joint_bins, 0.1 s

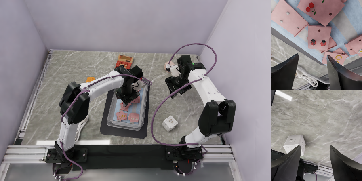R joints 5 89 76 -64 -6 -20, 293 -275 150, 22 11 -97, 43 -90 0, 56. L joints -48 117 99 -65 -2 6, 270 24 105, 11 -8 -99, -79 -61 -4, 56. Camera -185 21 933, 53 -7 -84, -4 -100 7

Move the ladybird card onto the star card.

128 128 128 128 128 128 172 128 127 127 129 128 128 171
